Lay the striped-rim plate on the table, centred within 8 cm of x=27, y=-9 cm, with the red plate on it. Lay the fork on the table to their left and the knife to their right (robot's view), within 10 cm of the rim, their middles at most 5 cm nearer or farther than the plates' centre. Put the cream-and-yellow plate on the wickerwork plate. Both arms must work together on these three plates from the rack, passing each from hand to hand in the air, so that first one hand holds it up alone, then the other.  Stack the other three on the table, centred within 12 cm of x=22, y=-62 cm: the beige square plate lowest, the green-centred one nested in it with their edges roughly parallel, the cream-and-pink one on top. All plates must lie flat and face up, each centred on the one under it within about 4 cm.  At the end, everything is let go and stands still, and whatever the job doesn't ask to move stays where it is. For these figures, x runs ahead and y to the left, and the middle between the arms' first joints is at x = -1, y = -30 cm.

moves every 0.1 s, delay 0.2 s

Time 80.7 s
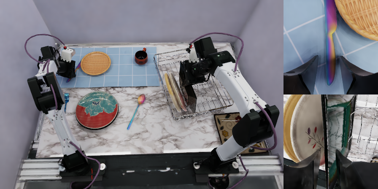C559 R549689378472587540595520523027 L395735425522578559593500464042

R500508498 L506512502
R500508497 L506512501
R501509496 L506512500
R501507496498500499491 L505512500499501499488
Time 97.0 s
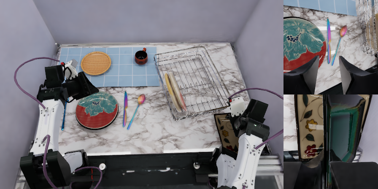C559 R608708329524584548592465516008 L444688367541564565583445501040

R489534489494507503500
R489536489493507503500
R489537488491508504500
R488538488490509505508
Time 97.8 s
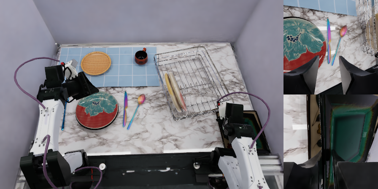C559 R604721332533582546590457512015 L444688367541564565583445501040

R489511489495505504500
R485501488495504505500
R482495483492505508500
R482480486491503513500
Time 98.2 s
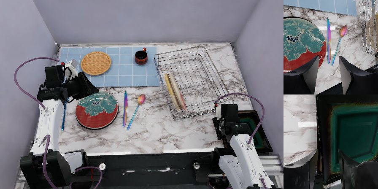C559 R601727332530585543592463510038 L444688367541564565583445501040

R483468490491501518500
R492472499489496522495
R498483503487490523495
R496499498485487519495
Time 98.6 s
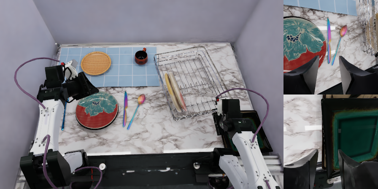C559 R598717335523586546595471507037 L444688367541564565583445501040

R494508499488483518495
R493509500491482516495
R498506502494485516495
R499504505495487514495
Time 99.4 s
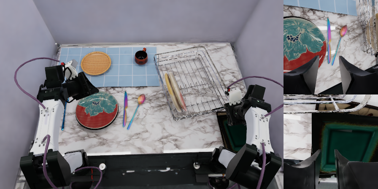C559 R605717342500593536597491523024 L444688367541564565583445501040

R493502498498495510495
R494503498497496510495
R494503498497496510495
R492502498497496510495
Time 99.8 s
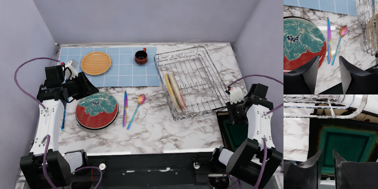C559 R607716344498593537596491527017 L444688367541564565583445501040

R490502495497497509495
R488502493496498509495
R487502492496498509495
R486502492496499509495
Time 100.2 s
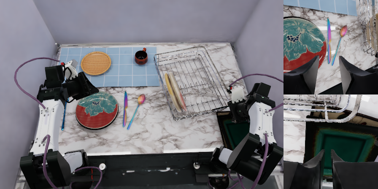C559 R609717346496592538595492529010 L444688367541564565583445501040

R486502492496499509495
R487502491496499509500
R489502490496499507500
R492502491496500505500
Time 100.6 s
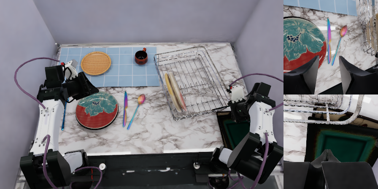C559 R608717346494592538595494530000 L444688367541564565583445501040

R494502493497500503508
R497501496
R499501498
hold
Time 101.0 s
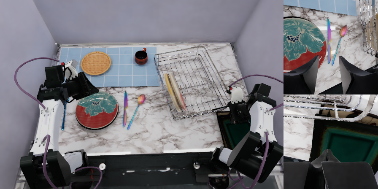C559 R605717344488593535595501531000 L444688367541564565583445501040

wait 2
R503504499500501499490
R504510498
R507522495500503499500
R510534492500504499500
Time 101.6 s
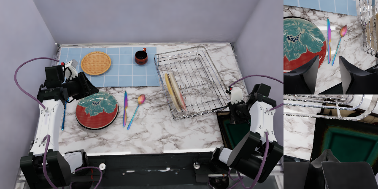C559 R605717343488593534595501531000 L444688367541564565583445501040

R509541491499504500500
R509540495
R507531502
R504525505503500498500
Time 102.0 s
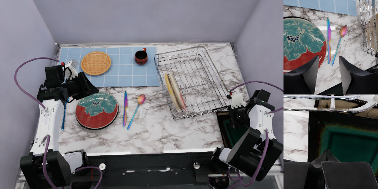C559 R607725340488594533597503526000 L444688367541564565583445501040

R502517505503500498500
R500514504
R498512501500500500500
R496513499
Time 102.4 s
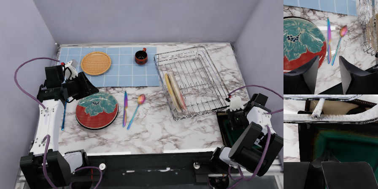C559 R609731341490593534597502525000 L444688367541564565583445501040

R494515498
R494516497498500502500
R492516499498500502500
R491516501497500503500
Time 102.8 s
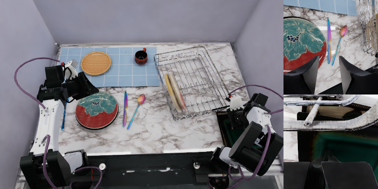C559 R609732342491593536597500525000 L444688367541564565583445501040

R489514503497500503500
R488514503497500504500
R484513499496501505500
R481513493495501507500
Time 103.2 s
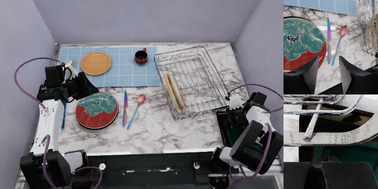C559 R609732344491593536597499526000 L444688367541564565583445501040

R477512487493501508500
R472514481492501509500
R468515479491501509500
R466517478491501509500
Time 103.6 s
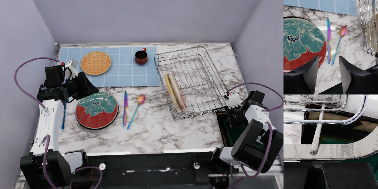C559 R608732346491593536597500526000 L444688367541564565583445501040

R464518477491501509500
R461519475491500509500
R458519474490500511500
R457521473490500511500
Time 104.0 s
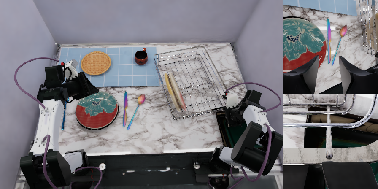C559 R606732346492593537597498525000 L444688367541564565583445501040

R457522472489501511500
R458522471489501511500
R458522470488500511500
R461521469488501510500
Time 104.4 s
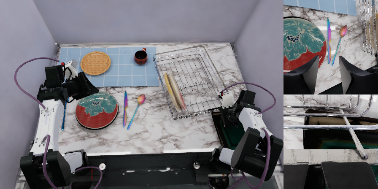C559 R601732346493592538597497526000 L444688367541564565583445501040

R459523467487502511500
R461521467487501511500
R460522465486502511500
R459522466487502510500
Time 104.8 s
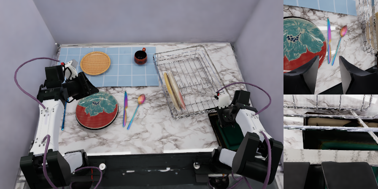C559 R598732346492592538596497527000 L444688367541564565583445501040

R464523468487501511500
R472521469487503510500
R476520469488502509500
R477519469488502509500
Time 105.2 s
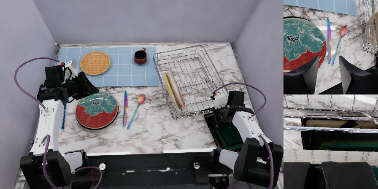C559 R593732346492592539596497527000 L444688367541564565583445501040

R478519469488501509500
R478520469488501510500
R500500500500500500500
hold
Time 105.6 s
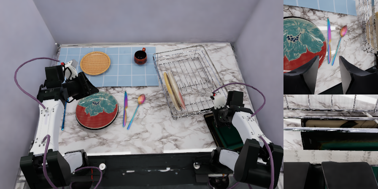C559 R592732346493591540596496526000 L444688367541564565583445501040

R500500499
R498502497
R498502497
R498502497
R498502497
R498502497
R498502497
R498502497
R498502497
R499502497
R499502497
R499502497
R499499495
R500497493
R503490487
R506482481
R515474472
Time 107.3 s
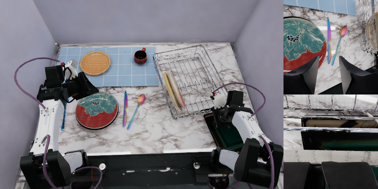C559 R592732345492592539596497527000 L444688367541564565583445501040

R522468470501500498500
R529472468501500496500
R529480466500498495500
R527489466499497496500
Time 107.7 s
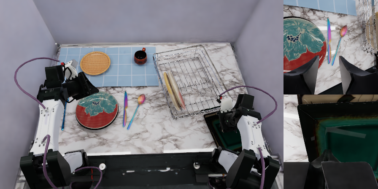C559 R597726336492593537597499522000 L444688367541564565583445501040

R528492467498496495500
R530492470499496494500
R533492470500496492500
R526493478500495493500
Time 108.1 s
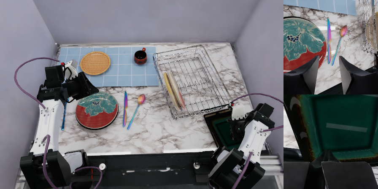C559 R605723325495594534599499517000 L444688367541564565583445501040

R523494480501494493500
R520495482501493493500
R519496481501495494500
R518496483500496494500
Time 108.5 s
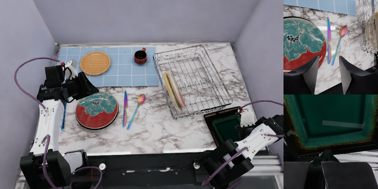C559 R613722317499594533599495516000 L444688367541564565583445501040

R516496488500495495500
R514495491501495495500
R512496492501496495500
R510496493501497495500
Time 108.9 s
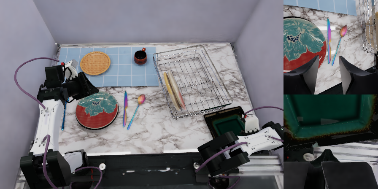C559 R616723311501595532598494516000 L444688367541564565583445501040

R509496493501497496500
R508496492501498496500
R508496492501498497500
R508496494501498496500
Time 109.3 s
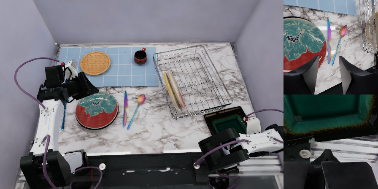C559 R618723308501595532598493518000 L444688367541564565583445501040

R507496497501498497500
R506496499501498497500
R506496500500498497500
R506495500500499497500
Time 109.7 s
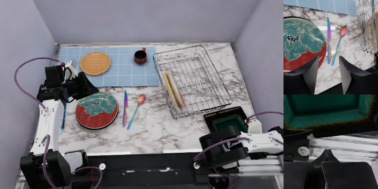C559 R619723306501594533598492518000 L444688367541564565583445501040

R506495500500499496500
R505496500500500497500
R503498500
R502499500
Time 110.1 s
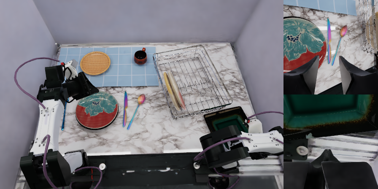C559 R620722306502594533598491519000 L444688367541564565583445501040

R502499500
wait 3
R499504499
R498508499
R495516499
R491525499
R488528500
R491524502
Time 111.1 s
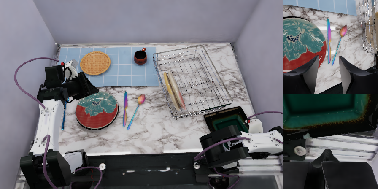C559 R620723306503594533598490519000 L444688367541564565583445501040

R495516506501500500500
R495511509
R494508511
R492508512
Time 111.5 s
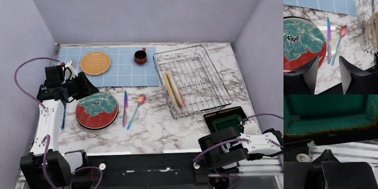C559 R618729307502594533597491520000 L444688367541564565583445501040

R491508511501503502500
R491508509501503503500
R493508506501504502500
R493508504501503502500
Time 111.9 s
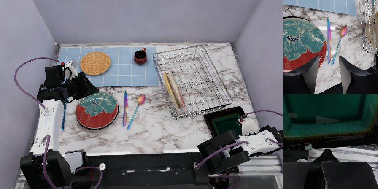C559 R617729311502594534597490522000 L444688367541564565583445501040

R494506501500503502500
R495504498
R495495497499502502500
R495486496498503502500
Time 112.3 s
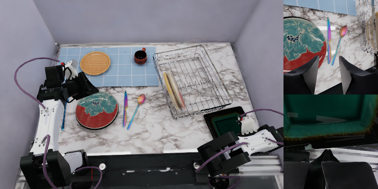C559 R617729312503594535597490520000 L444688367541564565583445501040

R495477499497508502500
R495472502496513503500
R491478503494519505500
R488485503492525507500
